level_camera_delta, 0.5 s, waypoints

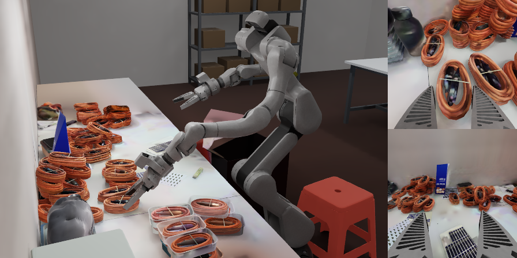R -81 629 2109, -87 38 -31, -33 1 94, 119. L -271 854 1487, -69 72 -7, -10 0 100, 87. Camera 893, 0 34 94, 100 0 0

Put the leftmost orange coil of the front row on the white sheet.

L478504496500497501463
